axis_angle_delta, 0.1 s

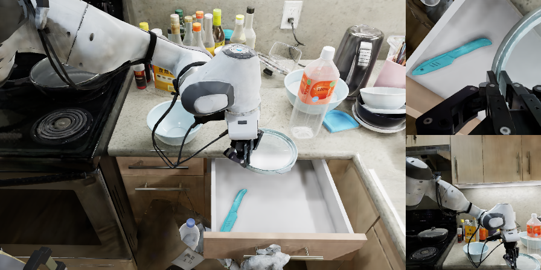R 579 -292 50, 7 -11 -99, 88 -46 11, 11. Camera 33 -372 655, 68 26 -68, 35 -94 0

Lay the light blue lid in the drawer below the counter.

position: -3.3 -6.2 -0.6; rotation: 0.04 -0.16 -0.99 12.2; gripper: 0.0
